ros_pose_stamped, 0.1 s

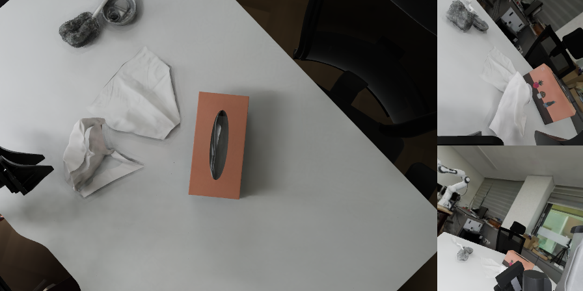R 319 218 81, 97 -2 -23, 16 -65 75, 74. Camera 588 -94 1220, 6 7 -100, 76 -64 0
pose: {position: {x: 0.3191, y: 0.2177, z: 0.0809}, orientation: {x: 0.715, y: 0.324, z: 0.559, w: 0.269}}
gripper: {position: 0.0735}

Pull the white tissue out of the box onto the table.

pose: {position: {x: 0.2946, y: 0.2147, z: 0.1147}, orientation: {x: 0.718, y: 0.313, z: 0.558, w: 0.274}}
gripper: {position: 0.0733}
